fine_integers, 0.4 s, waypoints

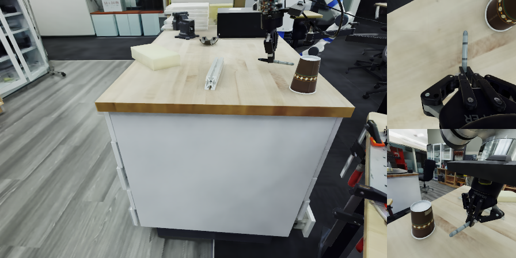R 513 -246 61, -16 -2 -99, -9 100 -1, 12. Camera 276 635 332, 47 -67 -57, -83 -56 -2
51260,-24641,6086,1395,-29800,237,1187

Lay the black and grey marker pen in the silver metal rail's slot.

56849,-19932,8824,10819,-27775,850,33
